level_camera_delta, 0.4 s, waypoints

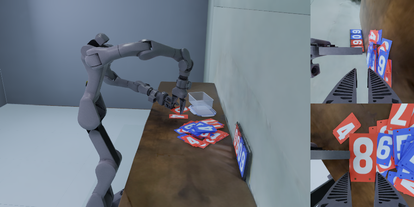R 147 690 1757, -15 98 14, 73 20 -65, 73. L 151 693 1835, 72 20 -67, -15 98 13, 32. Camera 830, 0 34 94, 100 0 0

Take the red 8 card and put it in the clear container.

R500500500500500500497 L513501492500499499501
